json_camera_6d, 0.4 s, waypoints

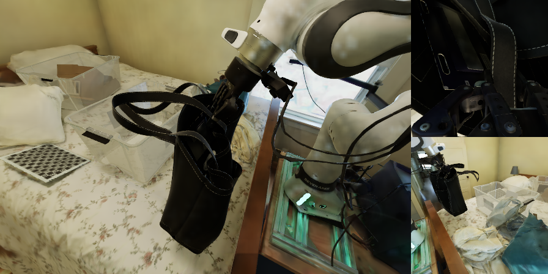R 15 -48 460, -50 68 53, 0 62 -79, 29. Camera 669, 6 -78 -62
{"arm": {"position": [0.015, -0.048, 0.460], "rotation": [0.864, 0.393, 0.314, 0.003, 0.619, -0.785], "gripper": 0.029}}

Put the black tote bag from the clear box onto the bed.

{"arm": {"position": [0.015, 0.010, 0.471], "rotation": [0.872, 0.366, 0.324, 0.032, 0.617, -0.786], "gripper": 0.000}}
